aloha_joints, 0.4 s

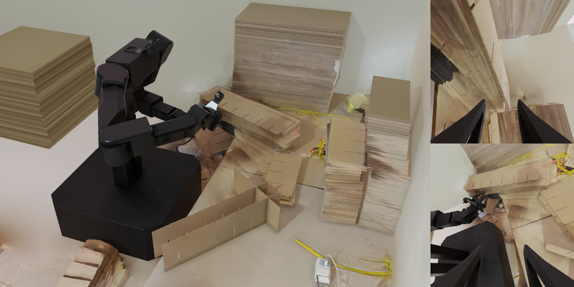R joints -73 57 72 -100 -110 32 55, 401 -143 385, -1 84 -54, 91 -21 -35, 49. L joints -25 -5 -13 113 83 6 53, 284 263 142, 77 64 -1, 13 -13 98, 39. Camera 908 -1529 1274, -28 78 -56, 94 34 0
[-0.443, -0.082, -0.223, 1.975, 1.451, 0.112, 0.927, 0.39, -1.276, 0.998, 1.254, -1.738, -1.920, 0.553, 0.966, 0.49]

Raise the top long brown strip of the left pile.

[-0.459, -0.056, -0.052, 2.056, 1.666, 0.072, 0.970, 0.40, -1.283, 0.994, 1.250, -1.741, -1.925, 0.560, 0.970, 0.50]
